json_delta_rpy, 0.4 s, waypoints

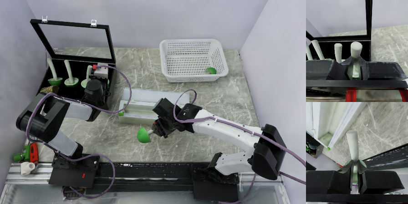R 140 -30 132, 29 27 -92, -71 -58 -40, 9. L 392 255 147, 99 15 -8, 13 -98 -17, 11. Camera -191 -28 939, 50 2 -87, 8 -100 2

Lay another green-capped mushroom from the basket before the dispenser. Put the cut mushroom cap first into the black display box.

{"right": {"position": {"x": -8.3, "y": 6.6, "z": -25.3}, "rotation": {"roll": -0.1, "pitch": -1.6, "yaw": -0.7}, "grip": 0.04}, "left": {"position": {"x": 0.8, "y": 2.7, "z": -11.6}, "rotation": {"roll": -2.6, "pitch": -4.3, "yaw": 0.6}, "grip": 0.00}}
